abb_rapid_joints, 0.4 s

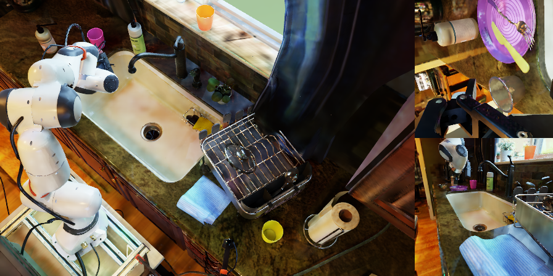R joints 33 14 11 -129 100 142 141, 387 507 125, -3 85 -53, -14 -52 -84, 88. Camera 45 -585 1409, 34 31 -89, 68 -74 1
MoveAbsJ [32.6,14.0,11.0,-128.7,100.4,141.7,141.1], vmax, fine, tool0;
g_MoveTo 88.4;

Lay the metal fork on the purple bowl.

MoveAbsJ [32.2,14.2,11.2,-128.3,99.5,140.8,141.5], vmax, fine, tool0;
